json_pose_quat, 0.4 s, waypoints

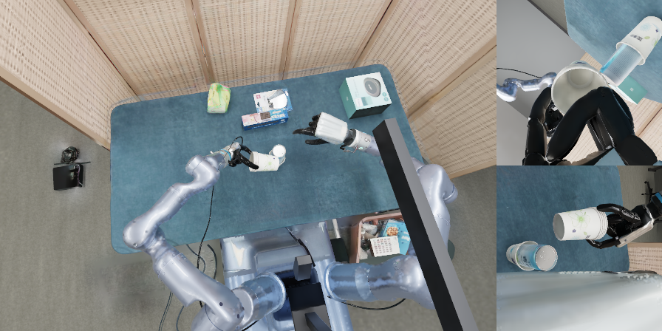R 449 -91 303, -4 76 -65, 20 65 74, 71, tips -23 83 131, -34 139 143, -36 73 93, -45 82 72, -60 80 61. L 417 79 211, -14 -96 -25, 76 6 -64, 73, tips 33 78 131, 46 140 137, 41 79 82, 52 86 67, 65 83 53. Camera 139 135 1113, 28 -4 -96, -15 -99 -1
{"right": {"position": [0.449, -0.091, 0.303], "rotation": [0.059, -0.081, -0.905, -0.413], "gripper": 0.071, "thumb": [-0.023, 0.083, 0.131], "index": [-0.034, 0.139, 0.143], "middle": [-0.036, 0.073, 0.093], "ring": [-0.045, 0.082, 0.072], "little": [-0.060, 0.080, 0.061]}, "left": {"position": [0.417, 0.079, 0.211], "rotation": [0.208, 0.377, 0.697, -0.574], "gripper": 0.073, "thumb": [0.033, 0.078, 0.131], "index": [0.046, 0.140, 0.137], "middle": [0.041, 0.079, 0.082], "ring": [0.052, 0.086, 0.067], "little": [0.065, 0.083, 0.053]}}

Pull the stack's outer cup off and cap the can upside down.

{"right": {"position": [0.408, -0.084, 0.311], "rotation": [0.023, -0.044, -0.874, -0.483], "gripper": 0.079, "thumb": [-0.023, 0.084, 0.130], "index": [-0.034, 0.138, 0.143]}, "left": {"position": [0.391, 0.061, 0.238], "rotation": [0.247, 0.297, 0.620, -0.683], "gripper": 0.068}}
